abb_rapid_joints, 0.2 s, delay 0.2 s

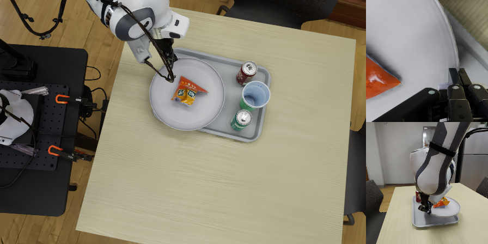R joints 47 32 -18 -125 -11 156 8, 506 243 94, 14 -19 -97, -53 82 -23, 3. Camera 575 -156 985, -1 20 -98, 100 7 1
MoveAbsJ [46.8,31.6,-17.7,-124.8,-11.5,155.7,7.6], vmax, fine, tool0;
g_MoveTo 2.7;

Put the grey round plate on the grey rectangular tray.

MoveAbsJ [46.4,42.6,-15.9,-112.2,-11.6,153.4,6.9], vmax, fine, tool0;
g_MoveTo 0.0;
